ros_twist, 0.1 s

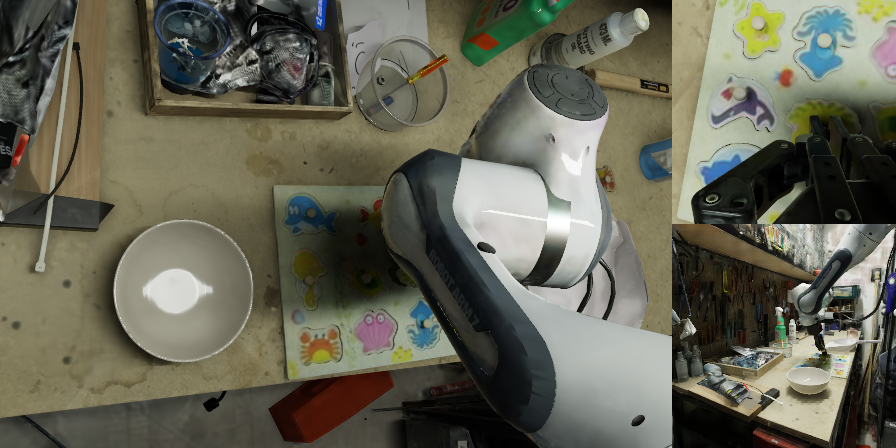R 495 -292 42, -33 -23 -92, -21 96 -16, 11. Camera 444 203 715, 13 -48 -87, -6 -88 48

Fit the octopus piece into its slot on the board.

twist: {linear: {x: -0.001, y: -0.004, z: -0.023}, angular: {x: 0.00, y: 0.00, z: 0.00}}
gripper: {position: 0.000}
